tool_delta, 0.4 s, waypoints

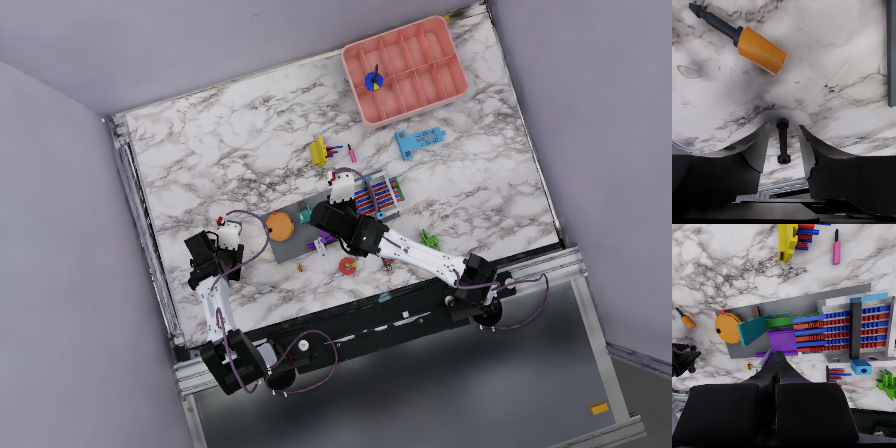R -7 1320 97, -27 83 49, 96 18 23, 0. L -304 1445 -42, 6 97 24, 99 -2 -17, 41. Camera 1462, 0 100 5, 100 0 0

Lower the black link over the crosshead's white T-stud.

R500500500 L505499500502501500501
